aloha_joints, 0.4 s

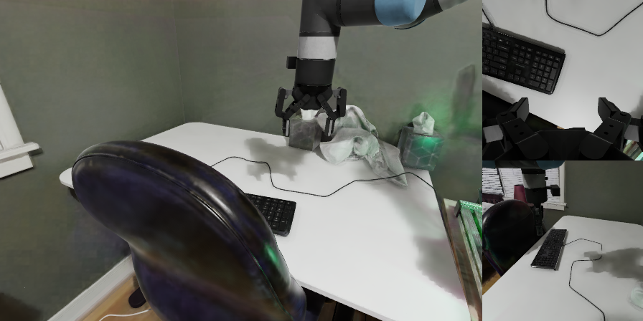R joints -194 -93 117 -114 -90 44, 454 23 245, 1 0 -100, -85 -52 0, 85. Camera 295 558 429, 48 -77 -43, -85 -53 0
[-3.390, -1.628, 2.048, -1.994, -1.570, 0.772, 1.00]

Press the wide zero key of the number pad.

[-3.247, -1.249, 2.076, -2.399, -1.571, 1.179, 1.00]
